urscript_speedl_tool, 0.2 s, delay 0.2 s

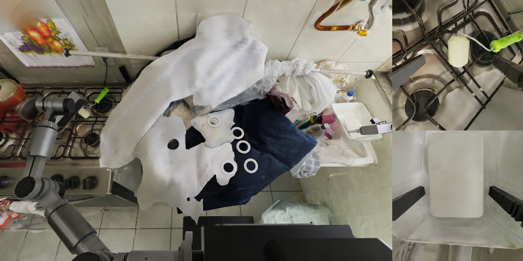R 871 882 466, -5 92 38, 99 -1 14, 92. L -578 784 517, -19 86 47, 62 -26 74, 92. Camera 893, 0 88 47, 100 0 0

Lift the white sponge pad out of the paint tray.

speedl(in_tool([0.001, -0.002, 0.001, 0.00, 0.00, 0.00]), a=5) # right
rq_move(47) # right
speedl(in_tool([0.000, 0.000, 0.000, 0.00, 0.00, 0.00]), a=5) # left
rq_move(0) # left
